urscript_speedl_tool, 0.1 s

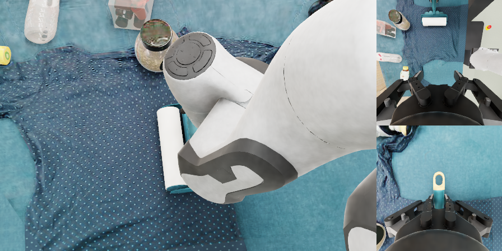R 81 807 297, 24 97 3, 11 0 -99, 27. L -277 541 230, 2 100 -1, 12 -1 -99, 85. Camera 848, 0 93 37, 100 0 0

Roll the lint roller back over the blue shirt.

speedl(in_tool([0.204, 0.003, 0.054, 0.02, 0.11, -0.01]), a=5) # right
rq_move(254) # right
speedl(in_tool([0.000, 0.000, 0.000, 0.00, 0.00, 0.00]), a=5) # left
rq_move(0) # left
